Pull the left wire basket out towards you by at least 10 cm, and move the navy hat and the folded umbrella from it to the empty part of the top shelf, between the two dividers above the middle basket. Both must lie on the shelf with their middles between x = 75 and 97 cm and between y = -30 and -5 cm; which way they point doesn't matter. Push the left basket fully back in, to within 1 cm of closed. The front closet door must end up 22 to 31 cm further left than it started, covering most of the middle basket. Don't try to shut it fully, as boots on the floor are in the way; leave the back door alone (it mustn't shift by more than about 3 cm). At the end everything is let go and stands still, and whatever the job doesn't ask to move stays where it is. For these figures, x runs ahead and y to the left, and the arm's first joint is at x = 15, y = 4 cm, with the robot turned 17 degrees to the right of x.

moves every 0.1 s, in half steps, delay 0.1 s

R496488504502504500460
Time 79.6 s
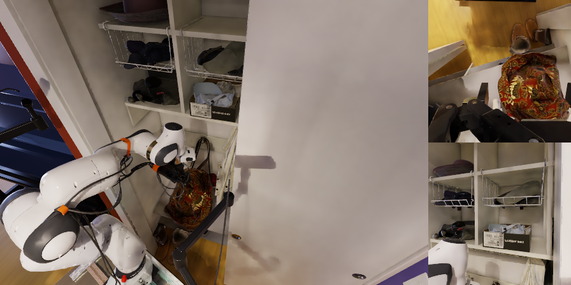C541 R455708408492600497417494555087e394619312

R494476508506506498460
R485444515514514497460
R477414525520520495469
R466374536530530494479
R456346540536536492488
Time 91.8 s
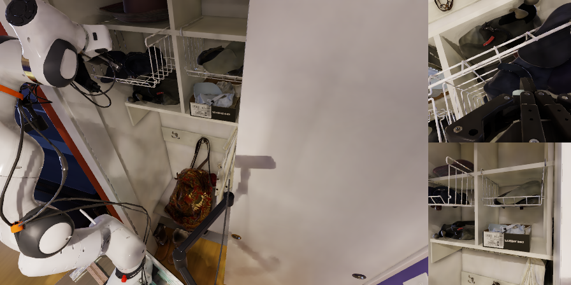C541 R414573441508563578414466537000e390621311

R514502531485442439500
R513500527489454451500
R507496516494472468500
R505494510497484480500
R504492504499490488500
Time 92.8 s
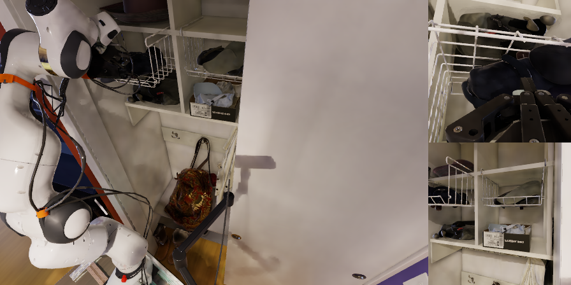C541 R416574445504567574400499507000e398618316

R502498504
hold
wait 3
R500512506498500502500
R499526510496500502500
R499544518492498502500
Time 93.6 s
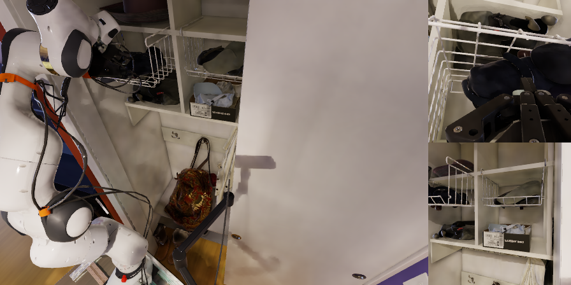C541 R417574446505567574400500506000e398617317

R497562522490498501500
R495564522490498501500
R491560520492498500500
R479542523496496500500
R468526528498494500500
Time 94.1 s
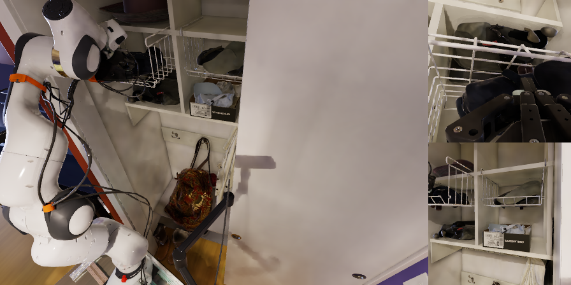C541 R416583450502572570400499504000e399617318

R462516536500494500500
R460510542500492500500
R460506544502492500500
R459502546502492500500
R461498548502492500500
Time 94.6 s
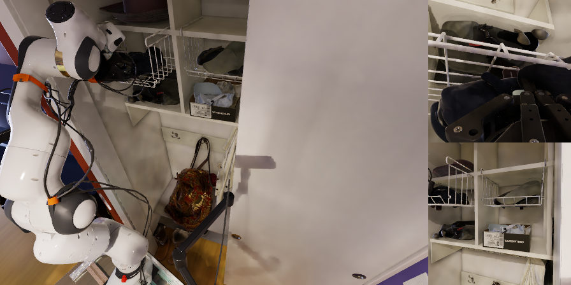C541 R411586455500573569400500500000e399617320

R461496550502492500500
R467496554502492502500
R471496556502492502500
R475496559502492502500
R475494561502492500500
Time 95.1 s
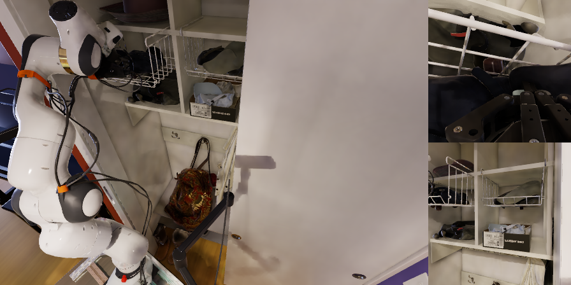C541 R404586463495573569400500493000e401616326

R477492555502494500500
R479492549502494500500
R486492535
R493492522
R502482504504502500500
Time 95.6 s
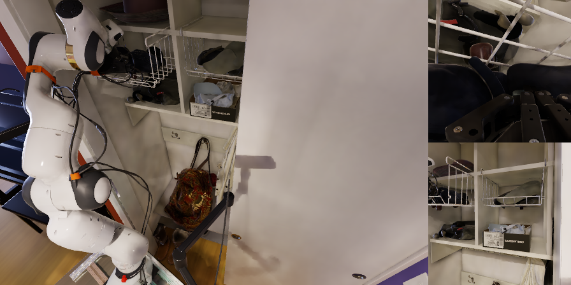C541 R400587471492573568401500489000e403615333

R507474490506504500500
R518454473510512501500
R530440458514518501500
R549426449518528501500
R561416445522534501500
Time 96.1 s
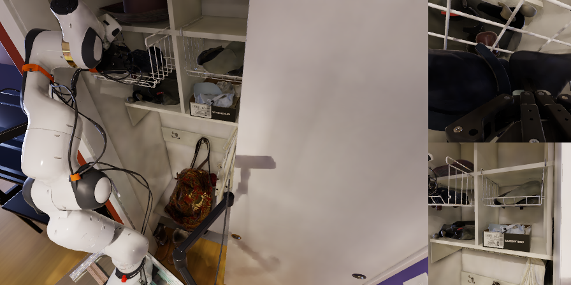C541 R402580469495569572400501492000e403615333

R574428458522538501500
R584444473520540503500
R597466491516542503500
R606482506512542503500
R594494511510536503500
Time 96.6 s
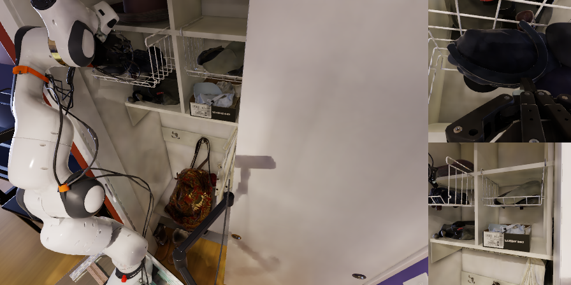C541 R417567462511560579401501513000e401615329

R577498514508530502500
R545502511506520502500
R524502505504514502500
R508502502504510502500
R502502500504508502500
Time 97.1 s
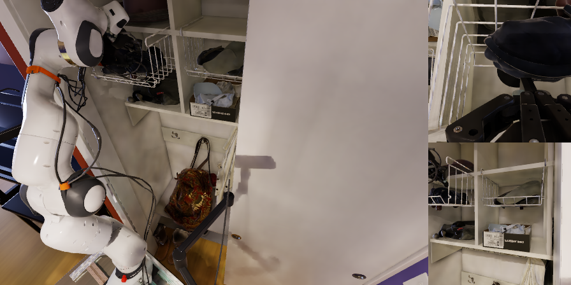C541 R428566464522558578403501526000e402615331

R500502500502506502500
R500504500502506502500
R500504500
hold
R502504496
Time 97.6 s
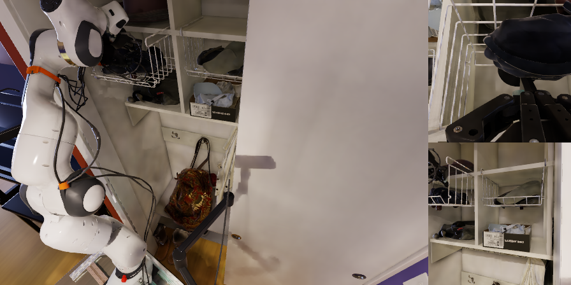C541 R428566465523558579404499528000e401615331

R500504496
R500502496
hold
hold
hold
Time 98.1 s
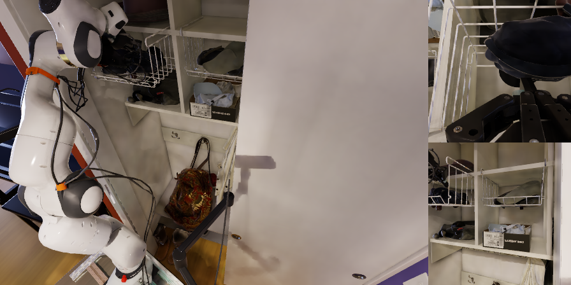C541 R428567464524557578404500529000e400615331

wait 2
R513504513498504500500
R525508523496510502500
R542512540492518504500
R551516555488524505500
R557516561486524507500
R561514565485524511500
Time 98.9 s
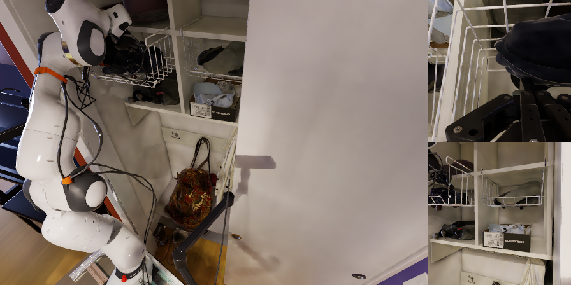C541 R434570468532560573408501539000e402615336

R551518559485516511500
R539524554487508513500
R526534543489502513500
R516538533489500513500
R505540516487498513500
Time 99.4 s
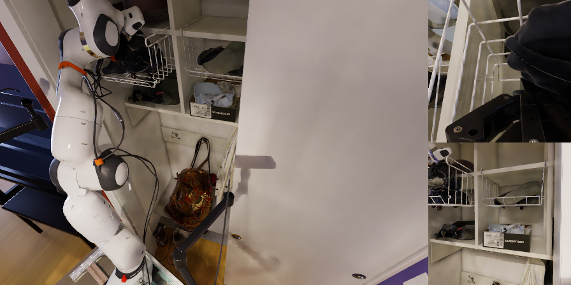C541 R442576478536567565412501547000e410617351

R498546506483498513500
R492546502483498511500
R488550499481498511500
R486544499483498509500
R484540499485496509500
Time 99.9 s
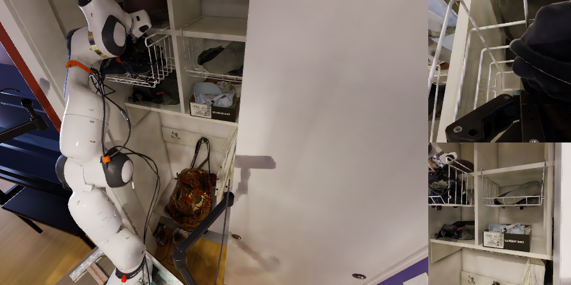C541 R444580479534570562412500548000e412617354

R478540491483496509500
R475538481483496509500
R470538468479496511500
R464540458477496511500
R459540450477496513500
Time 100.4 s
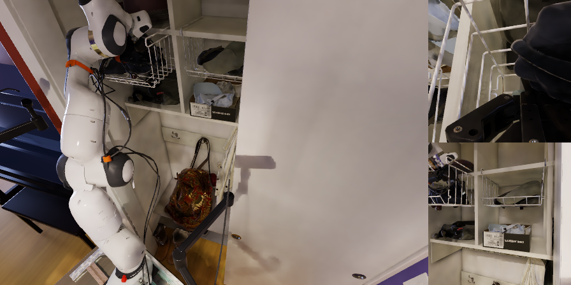C541 R444580478534572561413499549000e412618354

R453540445477496513500
R449538439477494513500
R447538437479494511500
R445536437481496509500
R445534439484496507500
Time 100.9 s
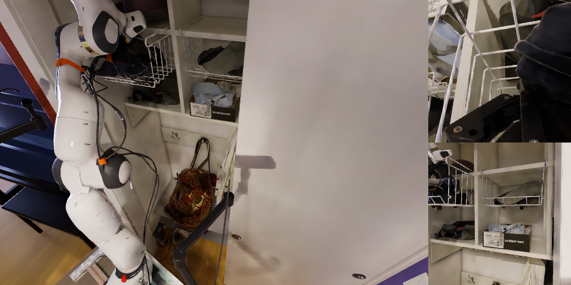C541 R439581470531576557413499548000e410617352

R451532443486496505500
R457530450488498505500
R468530460490498505500
R480528471490498505500
R491520481494498504500
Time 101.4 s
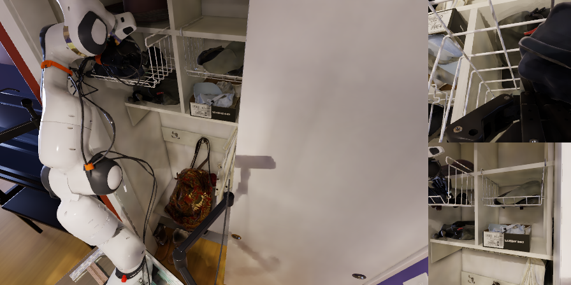C541 R432582464530578555412500548000e406616346

R499510490496498504500
R504494496502496500500
R510480503506496498500
R514472505508496496500
R514470505508496496500
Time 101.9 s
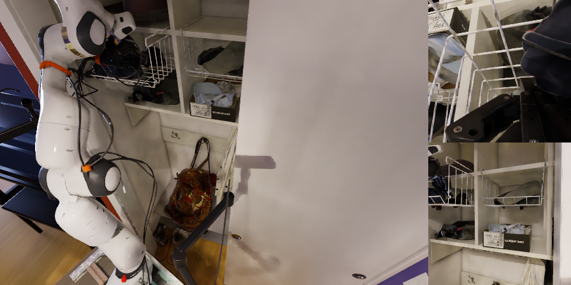C541 R433581463531576556413500549000e406616345

R510464497514496493500
R505456490519496489500
R497454478523490483500
R486458467525482479500
R474478457515464477500
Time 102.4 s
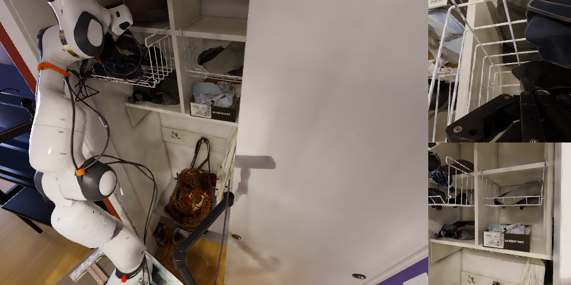C541 R435572465535566566412499547000e404615340

R469498450505448474500
R463512448497438474500
R463518452493432474500
R458518456493428474540
R454518461493426474540
